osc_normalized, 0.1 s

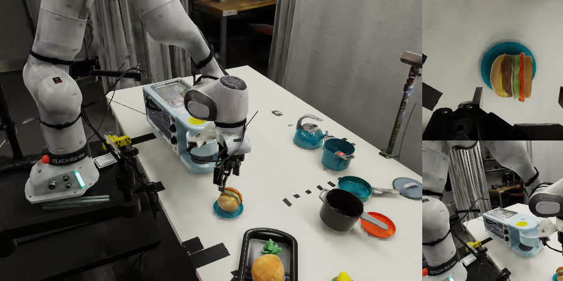R 428 -250 110, 0 0 -100, 82 57 -1, 88. Camera 54 -949 805, 34 76 -56, 91 -41 0

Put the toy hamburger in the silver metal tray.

[-0.002, -0.001, -0.028, 0.000, 0.000, 0.000, -1.00]
